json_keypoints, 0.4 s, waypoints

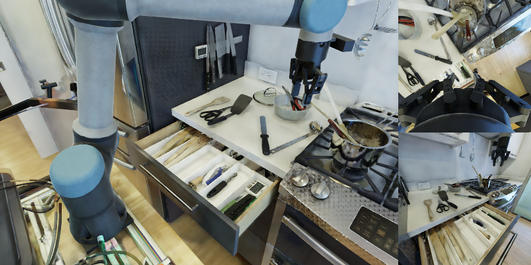R 560 -253 308, 0 0 -100, -55 -84 0, 50. Camera -70 -500 618, 56 60 -58, 72 -69 -2
{"arm": {"points": [559.7, -252.3, 428.4, 579.4, -223.4, 308.4, 540.7, -282.3, 308.5]}}

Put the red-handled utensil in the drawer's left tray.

{"arm": {"points": [647.6, -336.8, 389.0, 660.0, -307.4, 269.2, 627.7, -360.6, 268.9]}}
